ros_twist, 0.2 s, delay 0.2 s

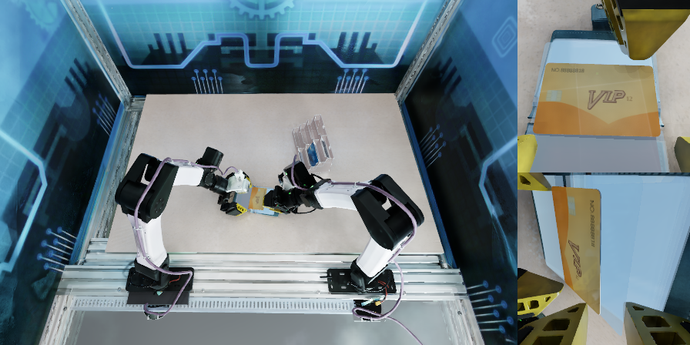R 237 -25 30, 6 68 -73, -6 -73 -68, 24. L 274 52 20, -12 -79 -60, -99 14 2, 92. Camera -159 -6 953, 50 1 -87, 1 -100 -1

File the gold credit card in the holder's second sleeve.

right_twist: {linear: {x: 0.000, y: 0.000, z: 0.000}, angular: {x: 0.00, y: 0.00, z: 0.00}}
right_gripper: {position: 0.024}
left_twist: {linear: {x: 0.003, y: -0.001, z: 0.001}, angular: {x: -0.01, y: 0.01, z: 0.01}}
left_gripper: {position: 0.092}
